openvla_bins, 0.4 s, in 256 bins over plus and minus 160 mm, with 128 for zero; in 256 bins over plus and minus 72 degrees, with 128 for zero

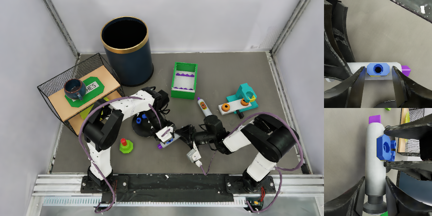R 75 125 976, -93 20 32, -37 -68 -64, 32. L 29 138 944, 51 82 25, -83 55 -10, 46. Camera 965, -3 -48 -87

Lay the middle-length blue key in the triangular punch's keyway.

128 129 129 128 128 128 0 126 122 107 129 126 126 135
